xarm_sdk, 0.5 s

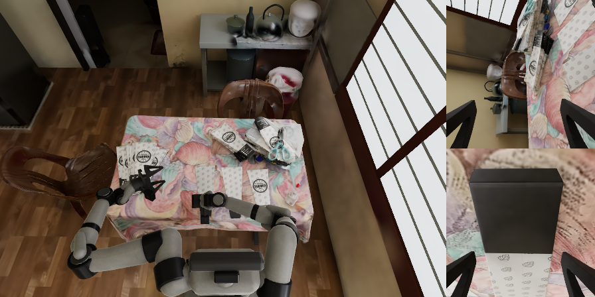R 400 80 16, 36 0 -93, -3 100 -2, 83. L 426 266 259, 51 -84 -20, -37 1 -93, 79. Camera -117 24 1318, 54 -3 -84, -1 -100 2
right.set_servo_cartesian([399.6, 79.9, 15.5, -179.1, 20.9, -178.1])
right.set_gripper_position(782)
left.set_servo_cartesian([426.3, 266.4, 258.6, -102.4, -17.6, -144.9])
left.set_gripper_position(749)

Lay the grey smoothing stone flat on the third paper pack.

right.set_servo_cartesian([397.9, 82.7, 16.2, -179.6, 20.4, -178.2])
right.set_gripper_position(790)
left.set_servo_cartesian([425.5, 267.2, 258.3, -102.9, -18.0, -145.0])
left.set_gripper_position(751)
